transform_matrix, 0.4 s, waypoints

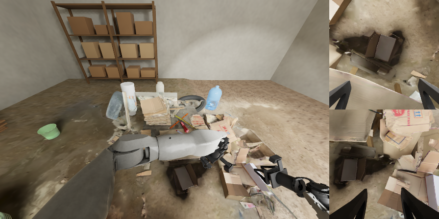R 431 -463 118, 74 20 -64, 26 -97 0, 45. L 486 -210 93, 0 1 -100, -57 82 1, 89. Base. Camera 153 61 727, 81 1 -58, 1 -100 0
right matrix: 0.622 0.260 0.739 0.431 0.167 -0.966 0.199 -0.463 0.765 0.000 -0.644 0.118; gripper: 0.045
left matrix: -0.821 -0.571 -0.003 0.486 -0.571 0.821 0.008 -0.210 -0.002 0.008 -1.000 0.093; gripper: 0.089
base: 0.000 0.000 0.000

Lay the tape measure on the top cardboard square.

right matrix: 0.622 0.261 0.739 0.431 0.169 -0.965 0.198 -0.464 0.765 0.002 -0.644 0.118; gripper: 0.046
left matrix: -0.821 -0.571 -0.002 0.486 -0.571 0.821 0.009 -0.210 -0.003 0.008 -1.000 0.093
base: 0.020 -0.001 0.000
